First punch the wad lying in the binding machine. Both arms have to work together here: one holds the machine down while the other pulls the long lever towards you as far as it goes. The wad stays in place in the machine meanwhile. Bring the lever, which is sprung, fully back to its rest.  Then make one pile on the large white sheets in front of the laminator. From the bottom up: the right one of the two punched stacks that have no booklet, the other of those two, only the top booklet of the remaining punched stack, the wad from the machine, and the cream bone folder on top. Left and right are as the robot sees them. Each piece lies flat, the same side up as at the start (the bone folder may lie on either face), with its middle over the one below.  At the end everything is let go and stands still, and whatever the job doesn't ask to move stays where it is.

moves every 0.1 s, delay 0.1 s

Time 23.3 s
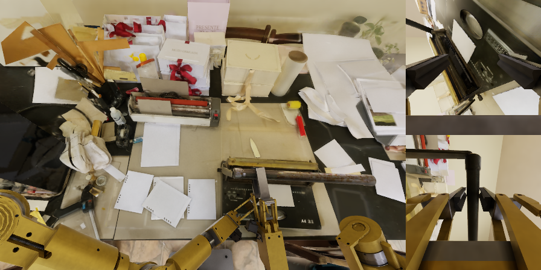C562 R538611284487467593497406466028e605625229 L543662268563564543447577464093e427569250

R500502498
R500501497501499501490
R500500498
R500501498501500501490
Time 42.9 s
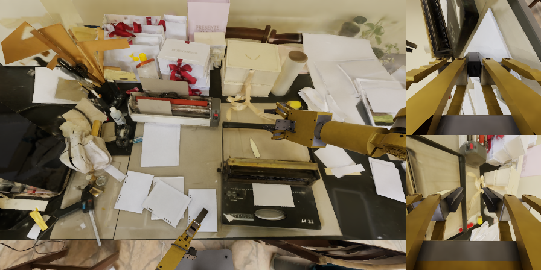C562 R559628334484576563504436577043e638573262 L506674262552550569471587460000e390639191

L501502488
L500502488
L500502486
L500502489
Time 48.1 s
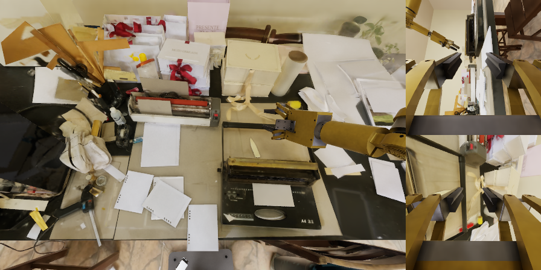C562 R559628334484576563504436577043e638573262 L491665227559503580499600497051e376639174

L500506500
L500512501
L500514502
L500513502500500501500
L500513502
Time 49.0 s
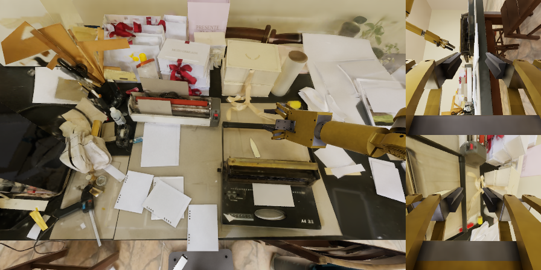C562 R559628334484576563504436577043e638573262 L490675229559504580498600497051e379639175

L509502511
L506500507
L505500507
L507500509
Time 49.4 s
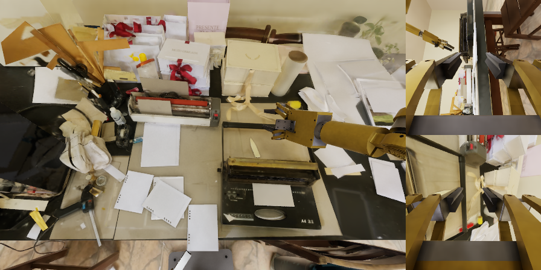C562 R559628334484576563504436577043e638573262 L493676232560504580498600497051e381640177

L509499512500500501489
L510499512500500501489
L505499507500500500460
L502499502500500499460
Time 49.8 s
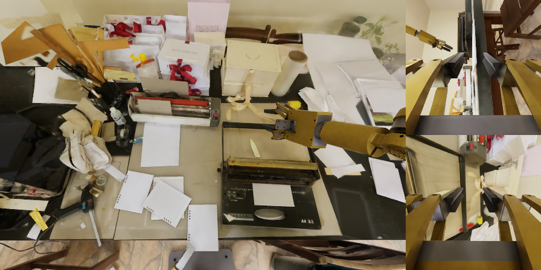C562 R559628334484576563504436577043e638573262 L496676236560505580497600497035e383640179

L500500500500500500472
L500499500500500500492
hold
hold
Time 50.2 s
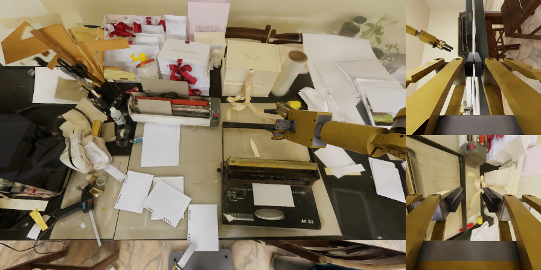C562 R559628334484576563504436577043e638573262 L496676236560504580497600497003e383640179

hold
L500500498
L500500495
L500495497
L500490499
L500481499496500503498
L500474499492500506498
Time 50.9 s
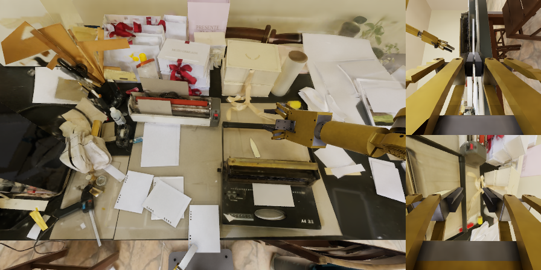C562 R559628334484576563504436577043e638573262 L497672235560505580497600496003e382640178

L498468501490499506498
L498466500490499506498
L499479499493500502498
L499493499
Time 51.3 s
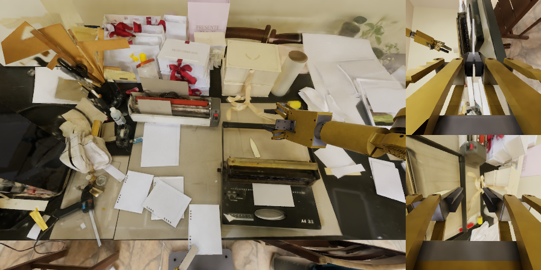C562 R559628334484576563504436577043e638573262 L497660235559520579488598484003e376639175

hold
hold
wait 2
L499500505501500500498e499500501
L497500520502500499498e494498506
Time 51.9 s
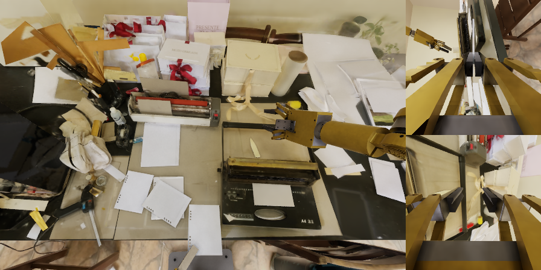C562 R559628334484576563504436577043e638573262 L497659235559521578488598483003e374638175

L493500540503500497498e488496513
L486501559505500497498e482493518
L477502574505499498498e478490522
L467504585504499499498e475487524
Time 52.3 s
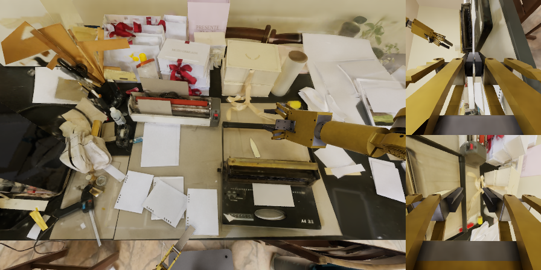C562 R559628334484576563504436577043e638573262 L493660252560516578493599486003e369636180

L457504591503499501498e472484524
L446504594502497503498e472482522
L438501591500496503498e474482519
L434499583499495504498e476483515
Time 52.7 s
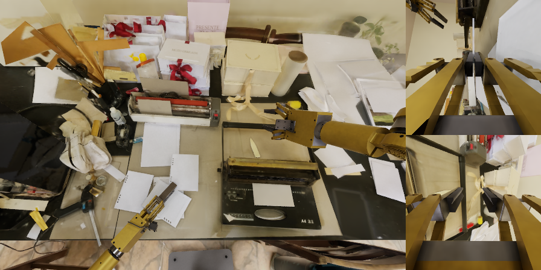C562 R559628334484576563504436577043e638573262 L475663287559515579493599487003e358630188

L436497571498494504498e480484512
L448495553498494502498e485488509
L467495532499496501498e491492505
L487498513e496497502
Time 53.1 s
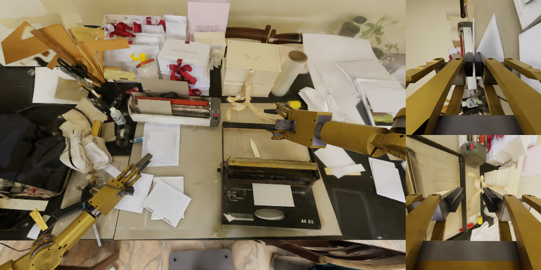C562 R559628334484576563504436577043e638573262 L451662312553520583490598483003e350624192

L497499503
hold
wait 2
L502504503
L504509506
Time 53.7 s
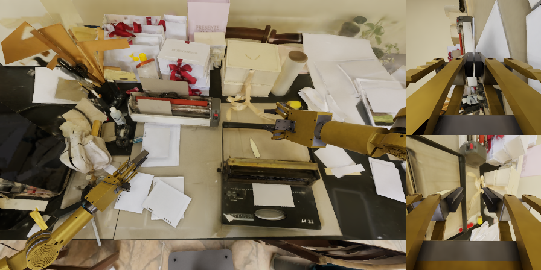C562 R559628334484576563504436577043e638573262 L448662314552520583490598482003e350623193

L504506505
L505504507
L506506509
L505504506
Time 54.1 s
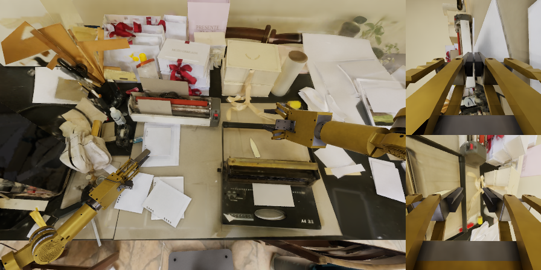C562 R559628334484576563504436577043e638573262 L449666317552521583490598482003e351624196

L506502507
L507503510
L505500508
L502498503500500500514
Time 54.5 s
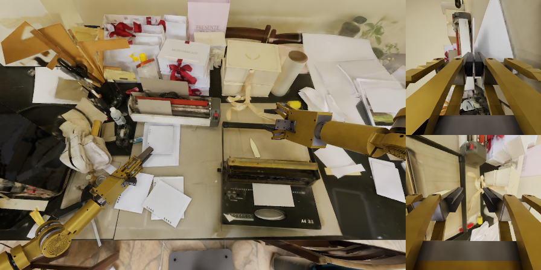C562 R559628334484576563504436577043e638573262 L451667320551520583490598482003e354624199

L501499500500500500514
L500500500500500500512
hold
hold
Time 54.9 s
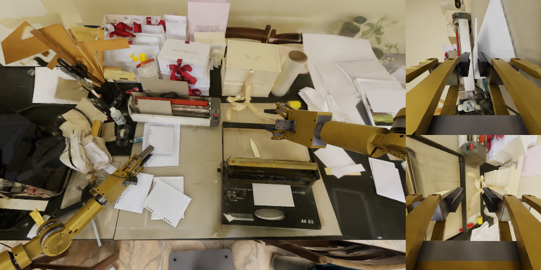C562 R559628334484576563504436577043e638573262 L452667320552521583489598482015e355625200

hold
hold
L500502502495499503505
L501501501494500504505
L506493500494500500500
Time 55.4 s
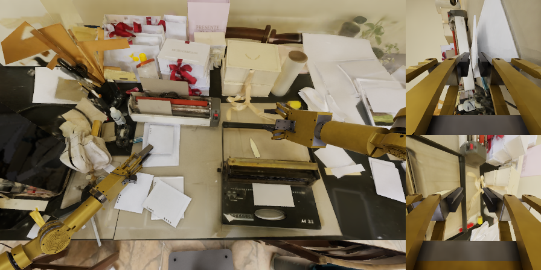C562 R559628334484576563504436577043e638573262 L451667322550525583485597480018e355625199

L502501500493500503500
L504503499489500504505e482465544
L500502501493501505505e485469538
L499498504493501507500
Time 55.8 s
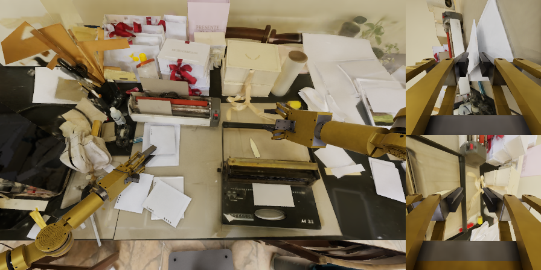C562 R559628334484576563504436577043e638573262 L454668320550537579482593468021e353620206

L498499506489499509506
L502495506487500509505
L500492503493501505500
L497490499
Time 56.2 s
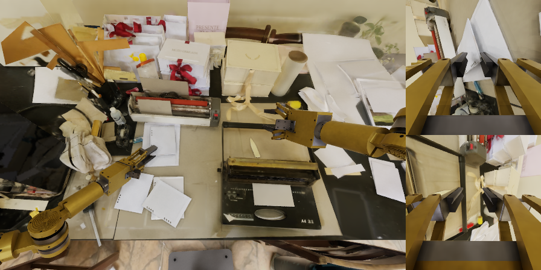C562 R559628334484576563504436577043e638573262 L454670321545555571472584453027e351606222

L493498493
L493501491
L493501491
L493501491
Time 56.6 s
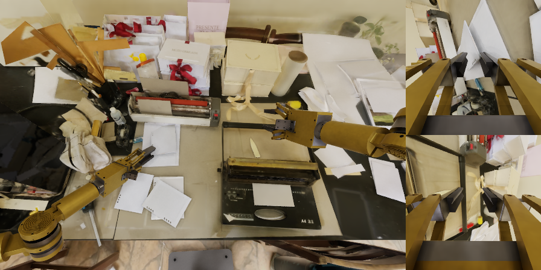C562 R559628334484576563504436577043e638573262 L452669318545555570471583453027e349604222

L493501492
L493501491
L493500491
L493500491
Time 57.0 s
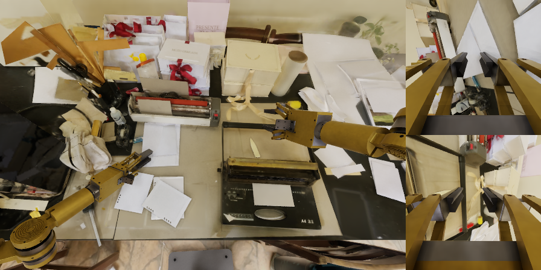C562 R559628334484576563504436577043e638573262 L450669314545555570471583453027e346603219

L495494493
L496486495
L495477495501492500473
L494471495502484500473
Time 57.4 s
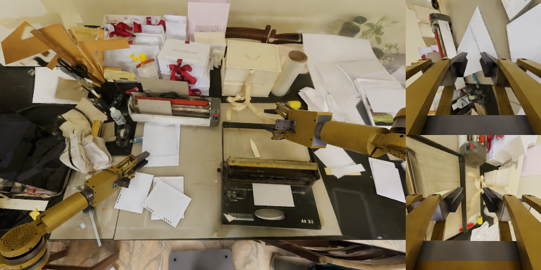C562 R559628334484576563504436577043e638573262 L446665312542555572472583452021e345603218

L502472490501483498485
L503475490500483498500
L506485493500491499500
L510495496e511510499
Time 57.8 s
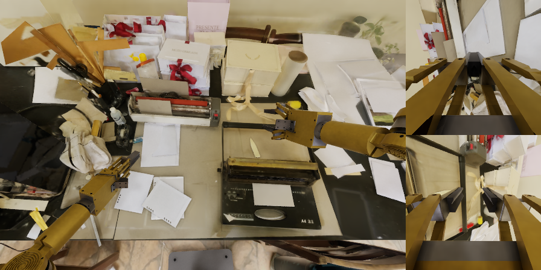C562 R559628334484576563504436577043e638573262 L444655310523554581484584448000e353609222

Le502505496
L500502498
hold
hold
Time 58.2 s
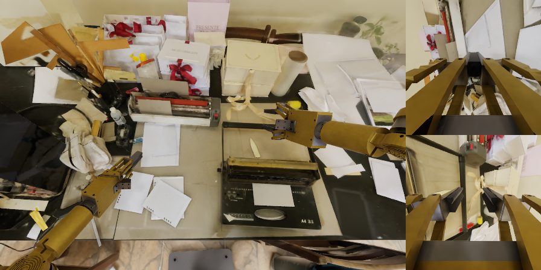C562 R559628334484576563504436577043e638573262 L445654309523554581485584448000e356612222

hold
L502501499e503504498
L505505496501498499500e510514493
L508511491502495498500e520526485
L510518483502493498500e528536475
L509523474501491498500e535542464
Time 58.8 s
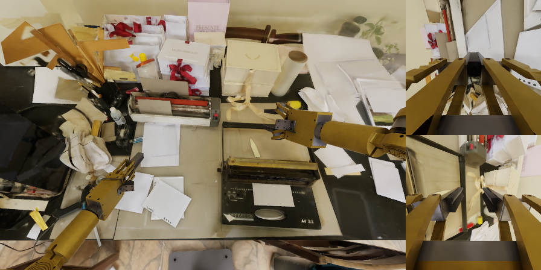C562 R559628334484576563504436577043e638573262 L446655308519551584489586451000e362618217

L505526466500488498500e539544453
L499528459499486498500e541541444
L493528453498485498500e539534439
L488527451497485499500e535525439
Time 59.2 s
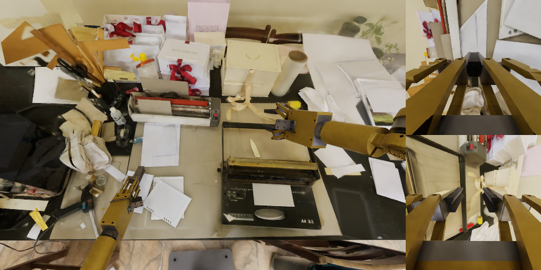C562 R559628334484576563504436577043e638573262 L446663296504548588499588452000e377634200

L486523453496486500500e531517444
L487518460496489501500e525510455
L493512474497494500500e515505472
L498506489e506502488
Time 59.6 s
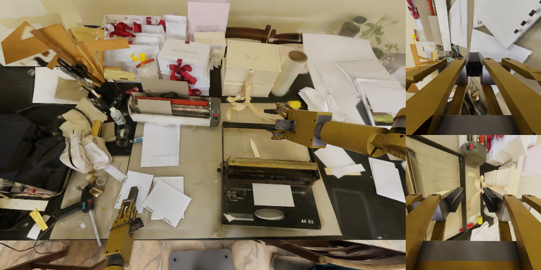C562 R559628334484576563504436577043e638573262 L441670280488551585508586450000e389641181

L499502497
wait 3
L500501500
L499502500
L500502500
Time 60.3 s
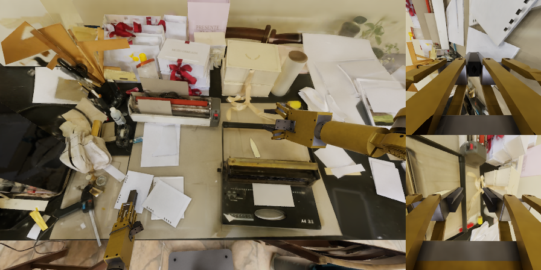C562 R559628334484576563504436577043e638573262 L440672278487552585509586449000e390641178

L500502500
hold
L500502500
L500503500
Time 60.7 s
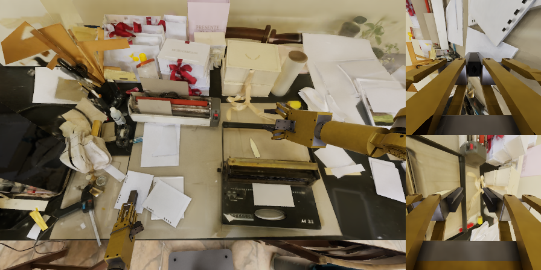C562 R559628334484576563504436577043e638573262 L440672278487552585509586449000e390641178

L500502500
L500502500
L500502500
L500502500
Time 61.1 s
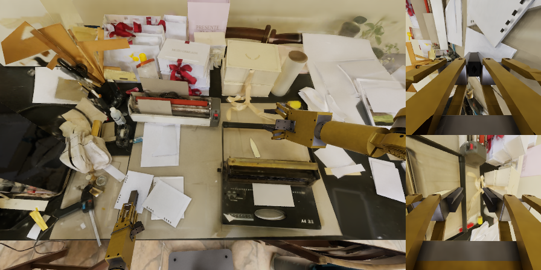C562 R559628334484576563504436577043e638573262 L441673278488552585509586449000e390641178

L500502500
L500502500
L500503500
L500503499
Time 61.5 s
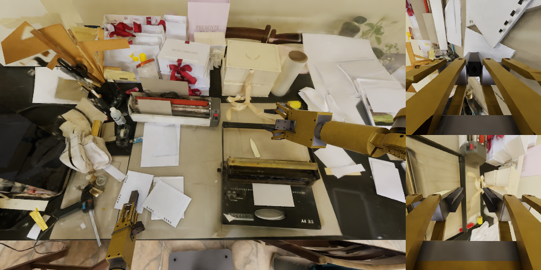C562 R559628334484576563504436577043e638573262 L441674278488552585509586449000e390641178

L500502499
L500502500
L500500500
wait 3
L500503500
L500504500
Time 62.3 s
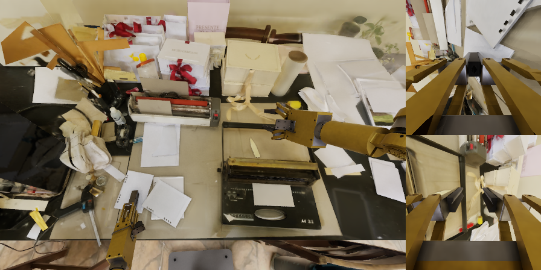C562 R559628334484576563504436577043e638573262 L441674278488551585509586450000e390641178

L500502496
L499502493
L499502488
L499502485
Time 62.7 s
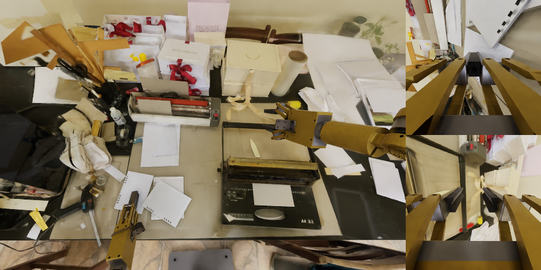C562 R559628334484576563504436577043e638573262 L441674277488551585510586450000e389641177

L500503488
L500502488
L500502485
L500502487
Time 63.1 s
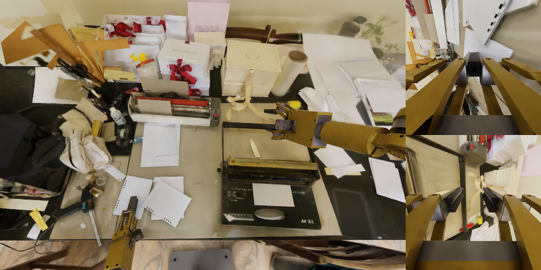C562 R559628334484576563504436577043e638573262 L441674272488551585510586450000e389641174

L500502488
L500502486
L499502488
L499502487
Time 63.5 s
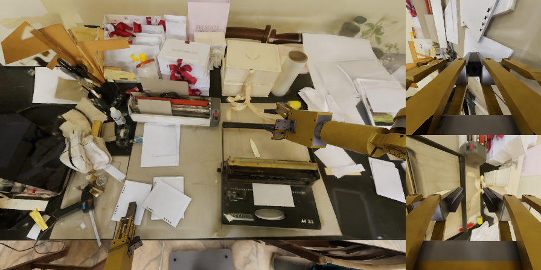C562 R559628334484576563504436577043e638573262 L441674268487551585509586450000e388641171

L500502485
L500503487
L500502488
L500502486
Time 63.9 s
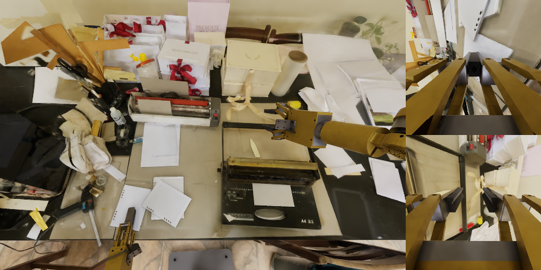C562 R559628334484576563504436577043e638573262 L440674263487551585509586450000e388641168

L500502488
L499502487
L499502485
L500503487
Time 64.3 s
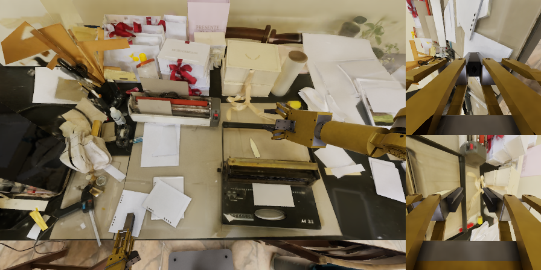C562 R559628334484576563504436577043e638573262 L440674258487551585509586450000e388641165

L500503488
L499502485
L499503487
L500503487
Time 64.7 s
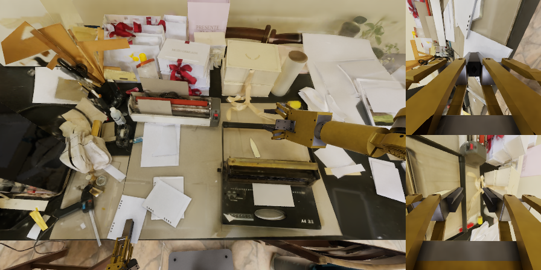C562 R559628334484576563504436577043e638573262 L440674253487551585509586450000e387640162

L500502486
L500502488
L500502490
L499502490
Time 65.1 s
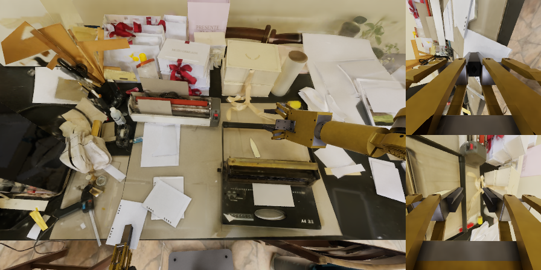C562 R559628334484576563504436577043e638573262 L440674249487550585509586450000e387640159

L499498493
L500493496
L501492493504500500500
L502494489509500501500
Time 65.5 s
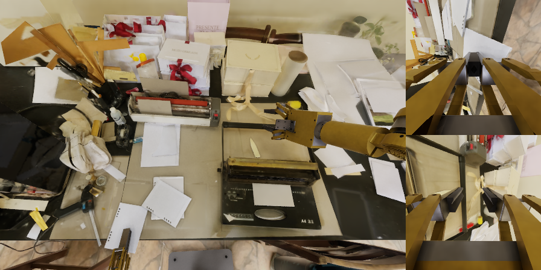C562 R559628334484576563504436577043e638573262 L440673246487550585509586451000e387639157

L502496486510500502500
L502497488508500502500
L502497488508501502521
L502495487509500502521
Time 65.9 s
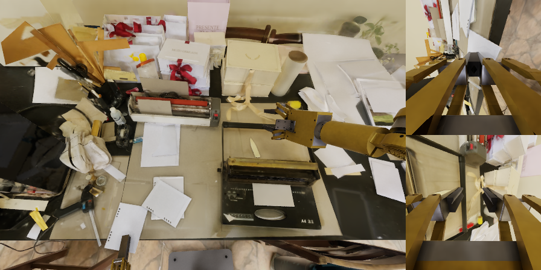C562 R559628334484576563504436577043e638573262 L441671242486538591507592462001e387639155

L502496486510500502518
L503496488508501501500
L502497489508501502513
L501497489508500501513
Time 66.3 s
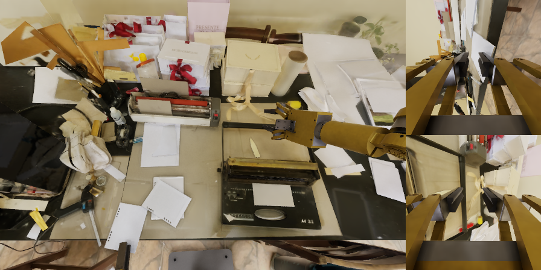C562 R559628334484576563504436577043e638573262 L441670237485526595505597475022e389638153

L502496490507500501509
L502496491506500501500
L502497492506500501500
L502498494505500501500
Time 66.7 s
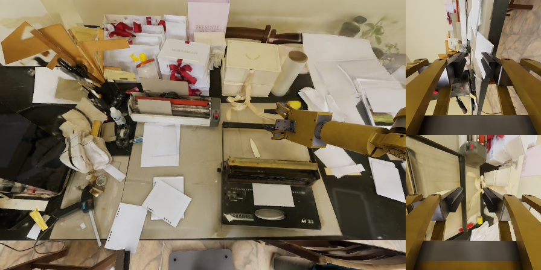C562 R559628334484576563504436577043e638573262 L442668233484516597503599485032e392638152

L502498494503500501520
L501498494503500501520
L502498494503500500513
L502498495503500500500
